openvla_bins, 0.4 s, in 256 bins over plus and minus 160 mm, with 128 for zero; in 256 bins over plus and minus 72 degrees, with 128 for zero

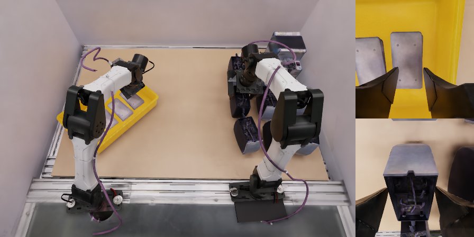R 269 -97 896, 2 20 98, 100 1 -2, 83. L -214 -121 969, -39 3 92, 70 -63 32, 43. Camera 842, -1 -47 -88

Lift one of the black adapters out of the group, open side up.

128 128 128 128 128 128 237 128 130 132 128 128 128 123
